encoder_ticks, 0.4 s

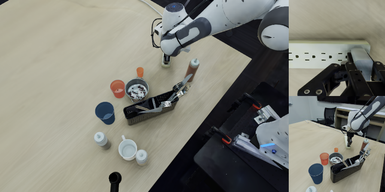R joints 9 39 -7 -108 8 146 -45, 625 19 39, -1 -1 -100, -64 77 0, 23. Camera 237 549 894, 33 -30 -90, -69 -73 -1
2147,2490,1970,816,2142,3714,1541,23

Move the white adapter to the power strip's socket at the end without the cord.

2146,2481,1970,811,2138,3711,1543,0
